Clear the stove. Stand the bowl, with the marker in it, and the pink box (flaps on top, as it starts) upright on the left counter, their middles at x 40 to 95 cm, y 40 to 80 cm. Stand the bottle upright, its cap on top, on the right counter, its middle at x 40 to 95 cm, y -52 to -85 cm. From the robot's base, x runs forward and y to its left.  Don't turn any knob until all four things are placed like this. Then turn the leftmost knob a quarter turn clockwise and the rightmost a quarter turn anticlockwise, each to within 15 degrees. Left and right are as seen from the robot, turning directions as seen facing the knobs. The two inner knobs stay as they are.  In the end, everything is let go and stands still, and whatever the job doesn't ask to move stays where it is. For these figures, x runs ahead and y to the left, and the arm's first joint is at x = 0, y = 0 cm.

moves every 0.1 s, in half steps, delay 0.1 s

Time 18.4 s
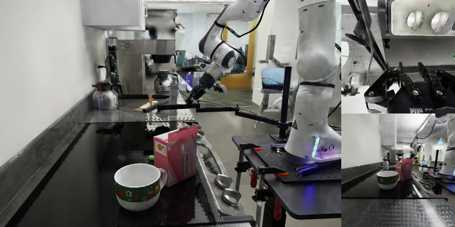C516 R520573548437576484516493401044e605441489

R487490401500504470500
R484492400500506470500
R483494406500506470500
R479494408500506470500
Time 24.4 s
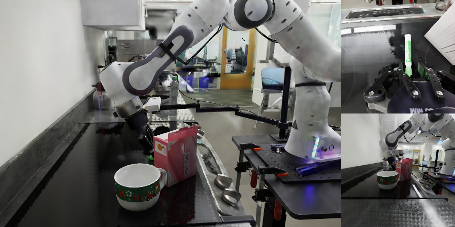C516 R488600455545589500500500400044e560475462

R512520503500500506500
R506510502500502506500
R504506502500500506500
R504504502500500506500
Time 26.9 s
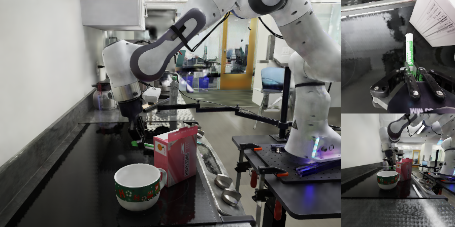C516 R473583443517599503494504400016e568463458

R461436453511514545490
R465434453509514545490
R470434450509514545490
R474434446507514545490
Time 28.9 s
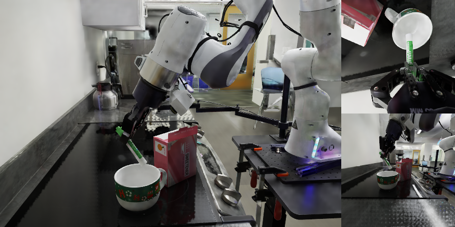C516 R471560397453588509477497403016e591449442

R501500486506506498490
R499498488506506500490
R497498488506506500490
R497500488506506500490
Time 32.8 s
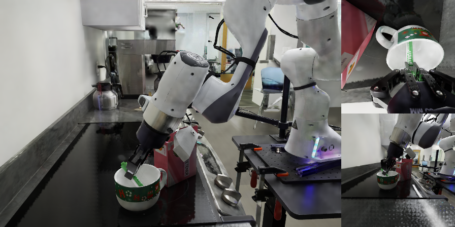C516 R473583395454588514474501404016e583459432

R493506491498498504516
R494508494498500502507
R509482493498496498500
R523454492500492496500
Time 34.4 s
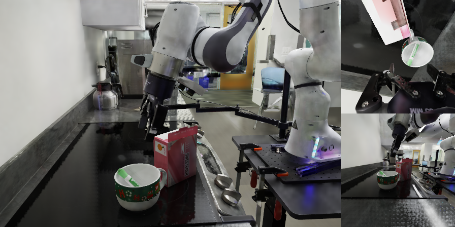C516 R484559405473596493539505408088e596443453

R606468560499442482500
R603472564497446484500
R595476565497462488500
R587478563499476492500
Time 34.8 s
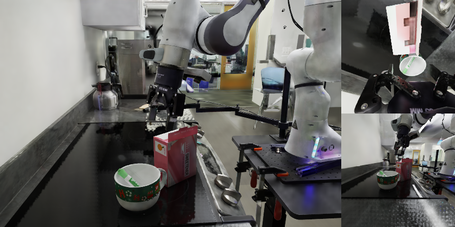C516 R494556414482598488561501421088e604439458

R578480556498486496500
R565484537498490496500
R558484530498492496500
R552486528496494496500
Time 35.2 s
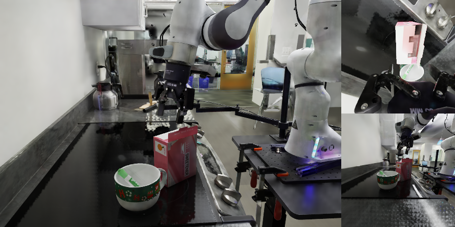C516 R499555421483598488564501423088e610437460

R548488528496494496500
R546488528496494496500
R544488523498494496500
R543486521498494498500
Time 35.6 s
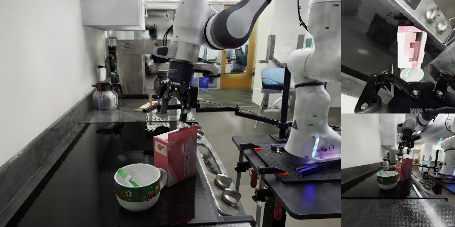C516 R501555425483598488564501423088e613436461

R543486519498496498500
R541486519496496498500
R537488515496496496500
R533488511496494496500
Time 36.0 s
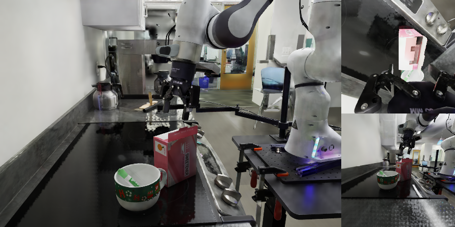C516 R503554427483598488564501423088e615436462

R532490506496494496500
R530490504496494496500
R530490502498496496500
R530490502498496498500
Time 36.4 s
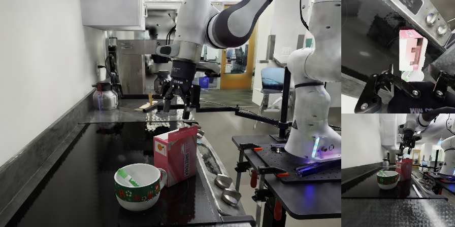C516 R504555428484598487564501423088e616436462

R526490502
R520492500
R514494499
R506498498
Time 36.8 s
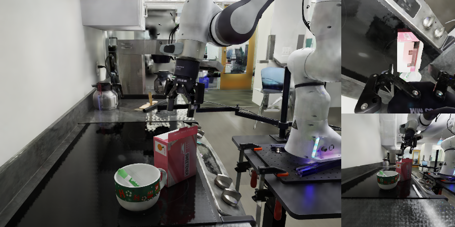C516 R507553428484598486565500424088e619435463

hold
R496504500
R494504500
R494504500
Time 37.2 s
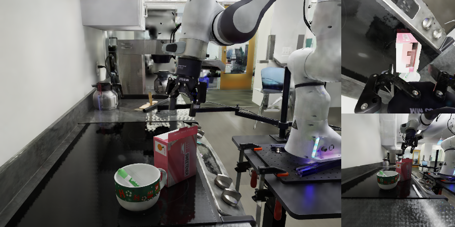C516 R508553428485598486565500424088e620435463

R494504498
R494504498
R494504498
R494504498
R494502498
R494502498
R492500497
R492498497
R492498497
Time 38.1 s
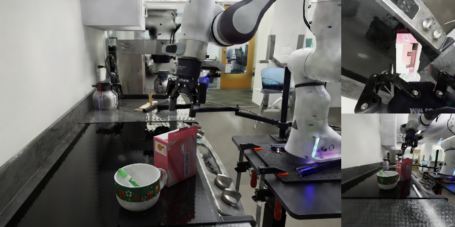C516 R508553428485598486565500424088e620435463

R494498498
hold
hold
hold
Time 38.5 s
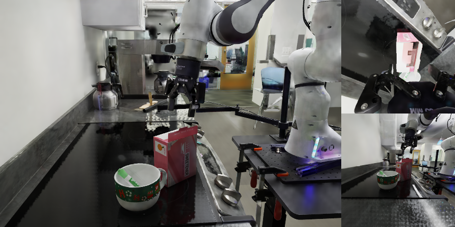C516 R507553428485598486565500424088e618435462

hold
R496530498
R490558495500504500500
R487586491
R487600489
R493580491
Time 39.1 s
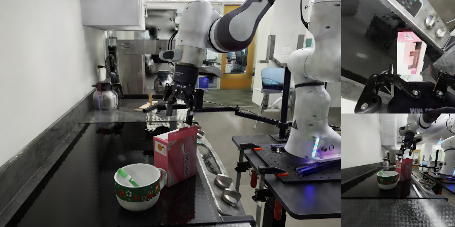C516 R505562427484598487565500424088e613436461

R495560492
R497542492
R497526492
R497516492
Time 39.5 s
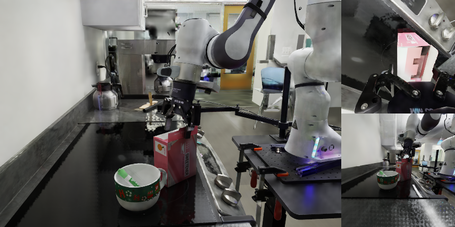C516 R504570426485598487565500424088e606438460

R498508494
R498504494
R498500496
R498500496
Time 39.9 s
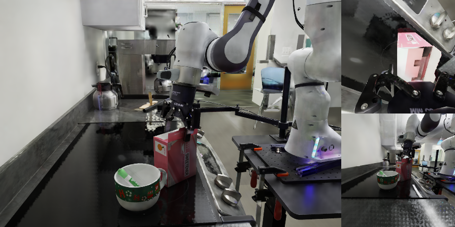C516 R504572426485598487565500424088e604439459

R500500496
R500500496
R500502496
R500502496
R502502498500502500460
R502502500500500500460
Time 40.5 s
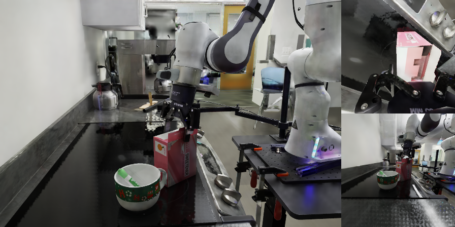C516 R504572425484598487564500423085e604439459

R502502500500500500460
R500502502500500500460
R502502502500500500460
R502502502500500500460
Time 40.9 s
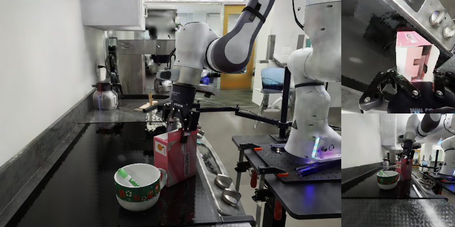C516 R504572425484598486564500423069e604439459

R502494502500500500460
R502486502
R502462502
R502436502
R502438502
R508446503
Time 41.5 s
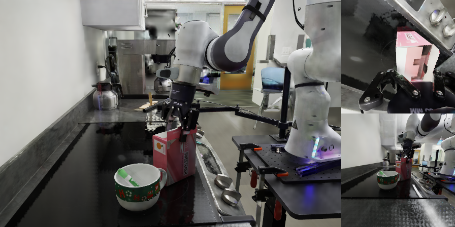C516 R502569425483598486564500423069e605438459

R512462505
R512474507
R512482507
R512482507
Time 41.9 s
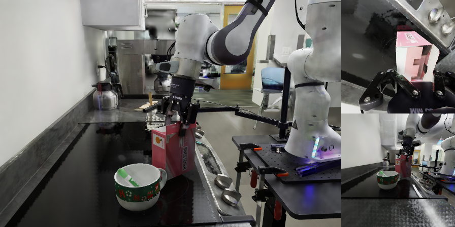C516 R503566425483598486564500423069e608438460

R510482505
R506484504
R504490502
hold
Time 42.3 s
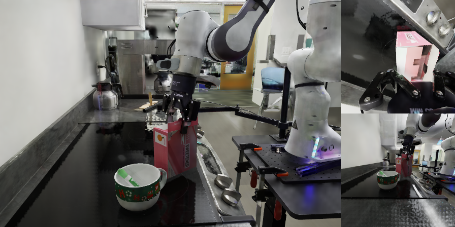C516 R504563425484598486564499423069e609437460

R500504502
R500506502
R500506502
R500506502
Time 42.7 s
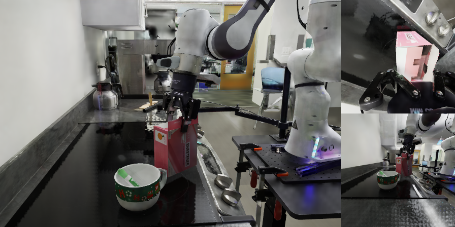C516 R504563425484598486564499423069e610437461

R500506502
R500506502
R498506500
R498504500
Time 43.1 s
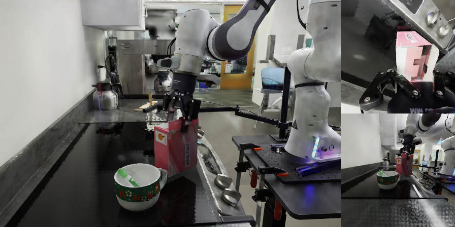C516 R504564426485598487564499423069e610437461

R496504500
R496502500
R496502498
R496500498
R496500498
R496500498
R519496483
R542494469
R566492455
R582486448
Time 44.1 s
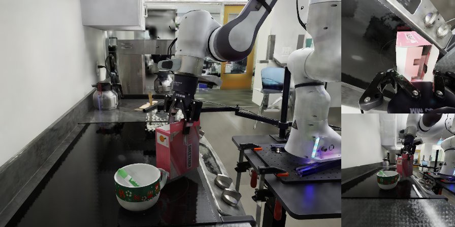C516 R507565422486598486564499423069e611437460

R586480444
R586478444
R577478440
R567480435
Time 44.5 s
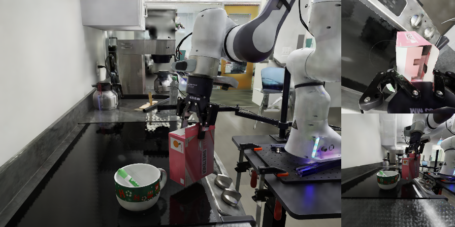C516 R518564412486598486564498423069e617436459

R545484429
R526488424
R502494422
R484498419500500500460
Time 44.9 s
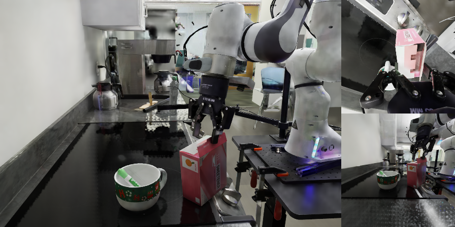C516 R524562401484598487564500423056e619436458

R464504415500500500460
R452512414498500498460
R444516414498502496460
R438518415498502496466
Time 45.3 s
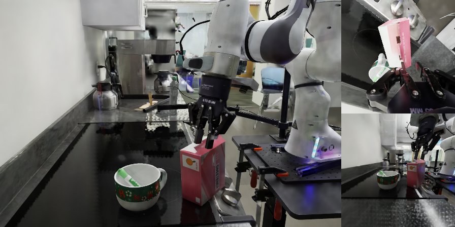C516 R519561389483598486564501423024e613437455

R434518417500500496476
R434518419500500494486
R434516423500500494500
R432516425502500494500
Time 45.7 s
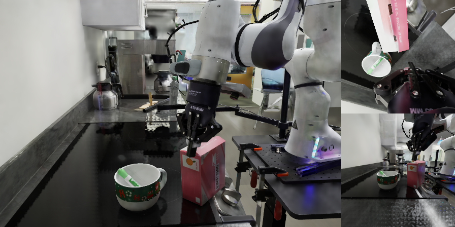C516 R510563378482597485564500423000e602441450

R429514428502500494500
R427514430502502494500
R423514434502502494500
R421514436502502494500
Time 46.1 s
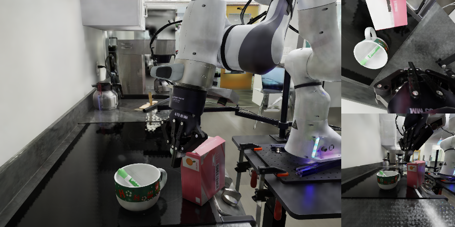C516 R500564368482597485564500423000e592447446

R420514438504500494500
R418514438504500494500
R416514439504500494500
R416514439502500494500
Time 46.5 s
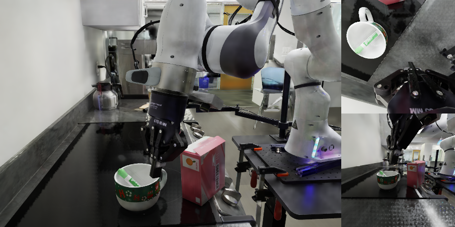C516 R489564359483597485564500423000e583455441

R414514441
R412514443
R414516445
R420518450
